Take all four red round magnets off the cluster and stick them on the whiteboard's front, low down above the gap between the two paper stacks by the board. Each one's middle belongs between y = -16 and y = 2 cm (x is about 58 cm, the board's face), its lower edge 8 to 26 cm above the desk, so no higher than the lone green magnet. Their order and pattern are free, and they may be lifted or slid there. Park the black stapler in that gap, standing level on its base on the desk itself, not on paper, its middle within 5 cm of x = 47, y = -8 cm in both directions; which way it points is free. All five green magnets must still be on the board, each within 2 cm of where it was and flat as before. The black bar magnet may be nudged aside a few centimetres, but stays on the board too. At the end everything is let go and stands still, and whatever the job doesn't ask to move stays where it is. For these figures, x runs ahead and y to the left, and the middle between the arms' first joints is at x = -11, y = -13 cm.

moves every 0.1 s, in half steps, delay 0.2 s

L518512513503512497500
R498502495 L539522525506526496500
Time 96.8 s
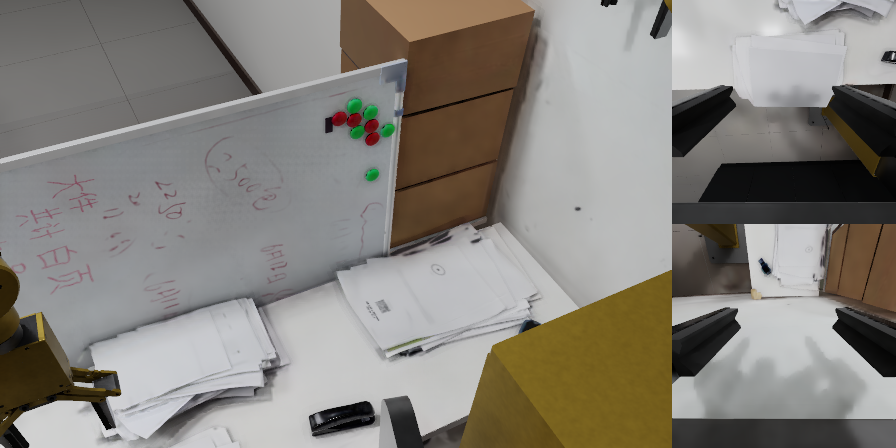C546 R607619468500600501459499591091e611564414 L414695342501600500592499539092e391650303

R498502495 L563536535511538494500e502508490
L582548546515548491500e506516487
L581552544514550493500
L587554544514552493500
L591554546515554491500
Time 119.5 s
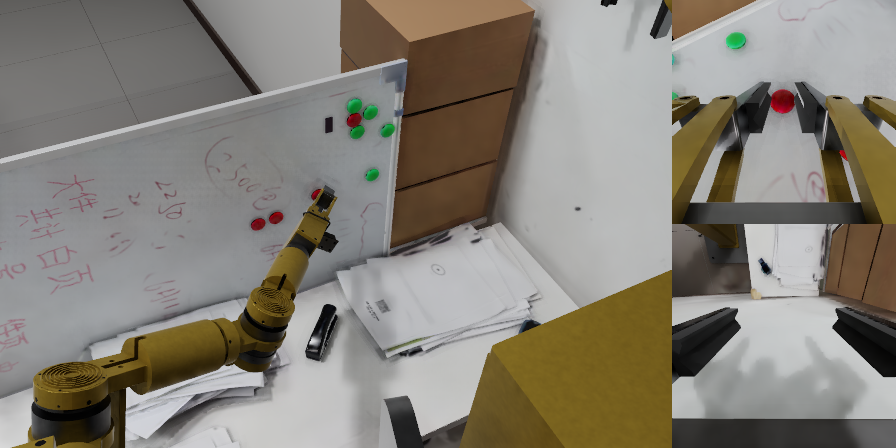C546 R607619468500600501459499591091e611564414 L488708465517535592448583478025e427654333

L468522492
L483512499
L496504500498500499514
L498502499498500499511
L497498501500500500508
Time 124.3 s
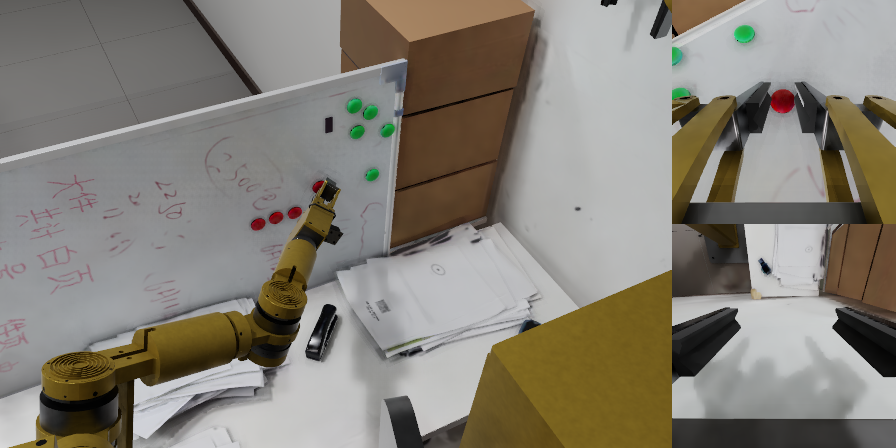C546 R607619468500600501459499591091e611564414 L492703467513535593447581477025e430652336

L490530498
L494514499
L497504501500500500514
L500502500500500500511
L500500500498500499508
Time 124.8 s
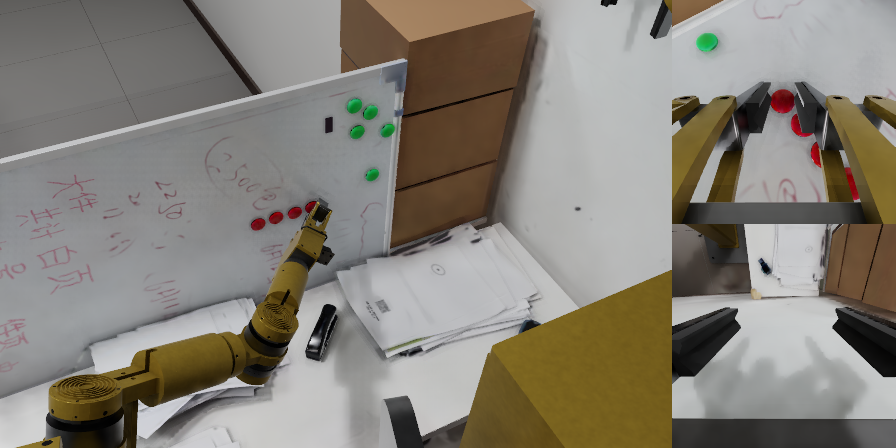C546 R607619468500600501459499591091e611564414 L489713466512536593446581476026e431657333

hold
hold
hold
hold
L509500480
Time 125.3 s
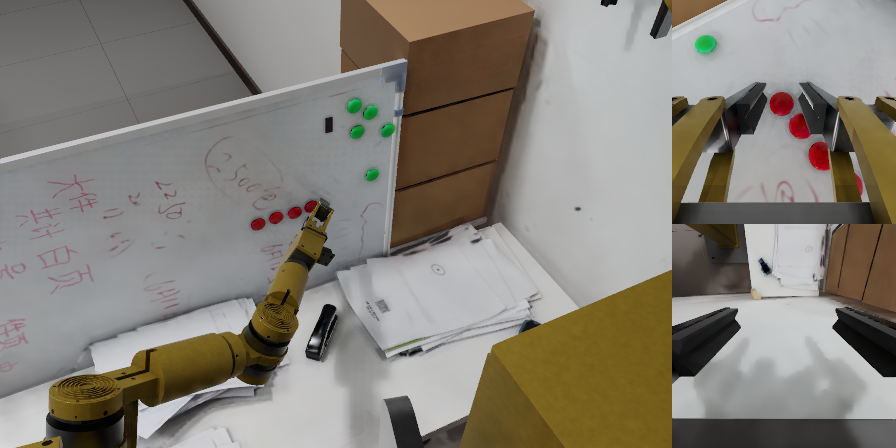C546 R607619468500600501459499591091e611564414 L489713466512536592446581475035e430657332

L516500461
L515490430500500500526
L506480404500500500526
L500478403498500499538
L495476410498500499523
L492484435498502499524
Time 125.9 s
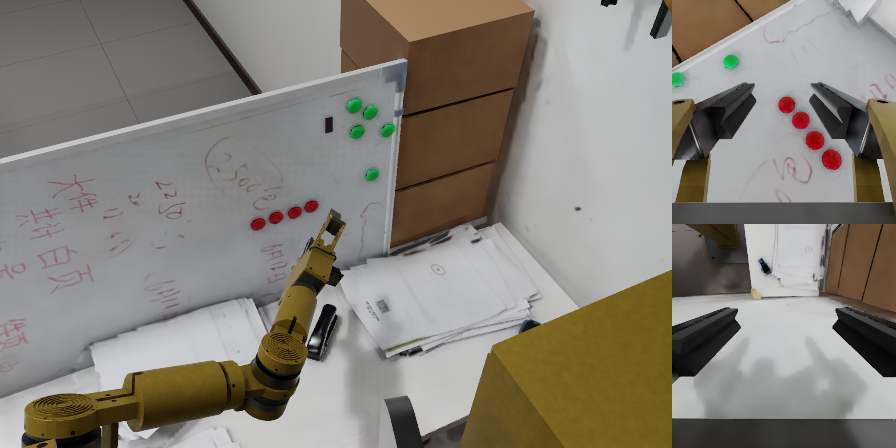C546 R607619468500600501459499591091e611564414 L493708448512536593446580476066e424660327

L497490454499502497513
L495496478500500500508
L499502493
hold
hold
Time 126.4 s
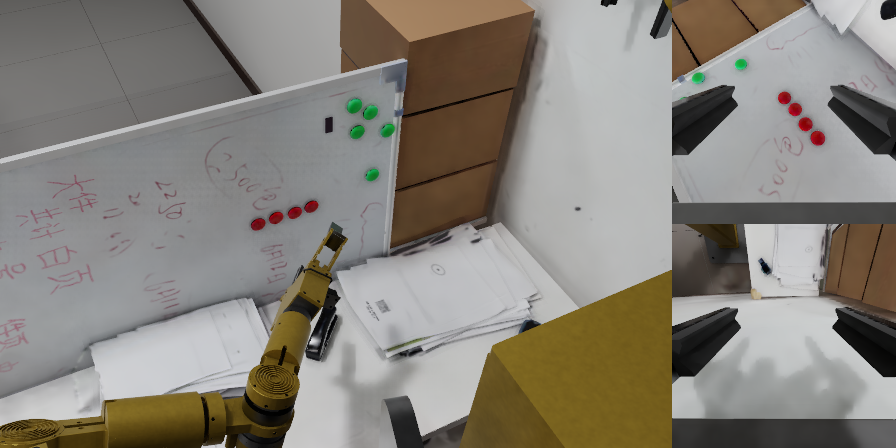C546 R607619468500600501459499591091e611564414 L492705437513536592446581476089e418661322

hold
hold
hold
hold
hold
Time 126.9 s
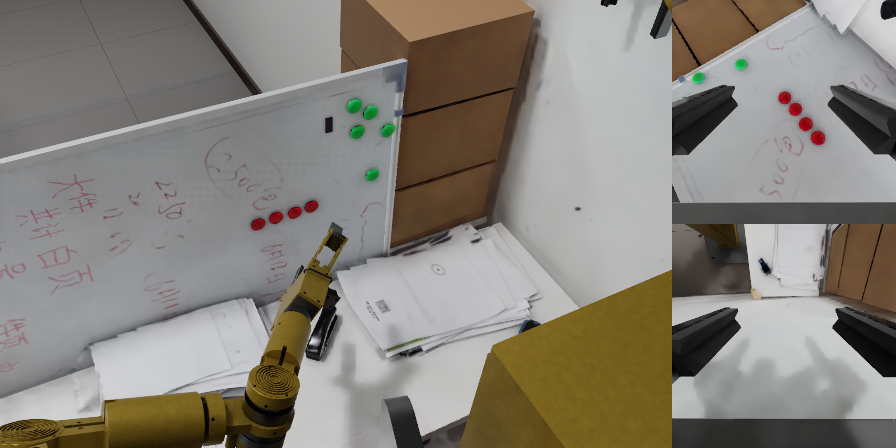C546 R607619468500600501459499591091e611564414 L492705437513536592446581476089e418661322

hold
hold
hold
hold
hold
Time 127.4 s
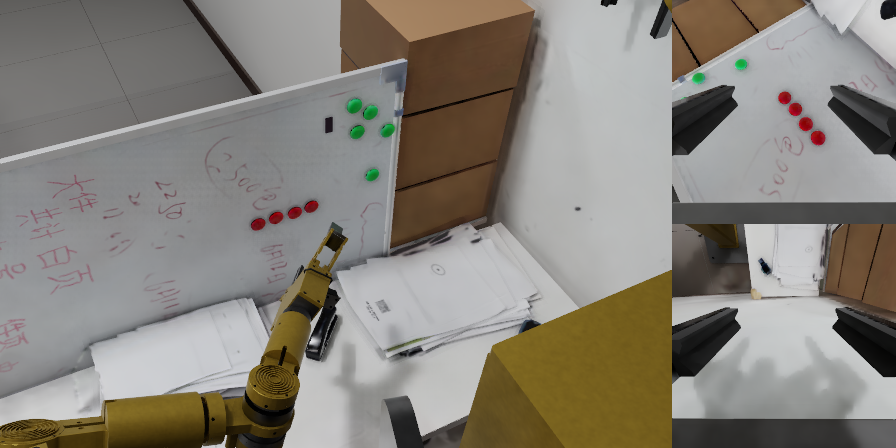C546 R607619468500600501459499591091e611564414 L492705437513536592446581476089e418661322

hold
hold
hold
hold
hold
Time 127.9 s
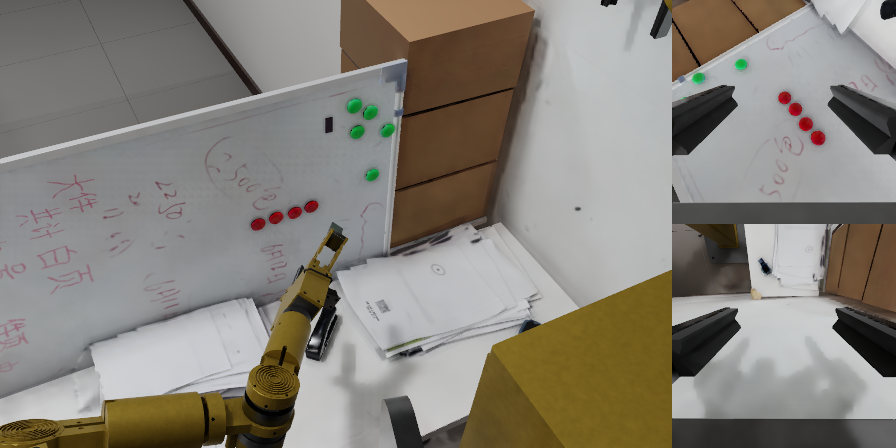C546 R607619468500600501459499591091e611564414 L492705437513536592446581476089e418661322

done
